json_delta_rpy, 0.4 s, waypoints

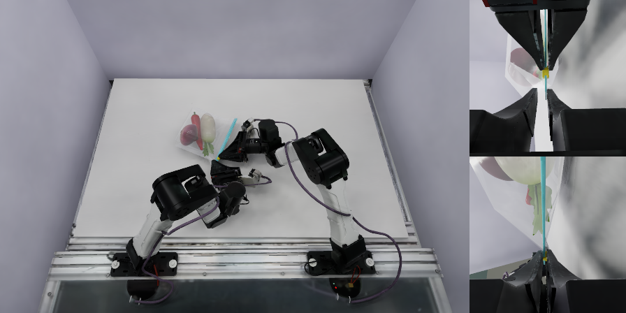R 371 67 47, 13 96 -25, -9 -24 -97, 7. L 331 88 52, 99 8 -13, -11 -23 -97, 13. Camera -170 29 967, 50 -1 -86, -1 -100 0

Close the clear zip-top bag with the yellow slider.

{"right": {"position": {"x": 1.4, "y": -0.3, "z": 1.4}, "rotation": {"roll": 0.2, "pitch": 0.1, "yaw": -0.4}, "grip": 0.00}, "left": {"position": {"x": -0.5, "y": 0.5, "z": -3.2}, "rotation": {"roll": 0.0, "pitch": 0.1, "yaw": -0.3}, "grip": 0.00}}
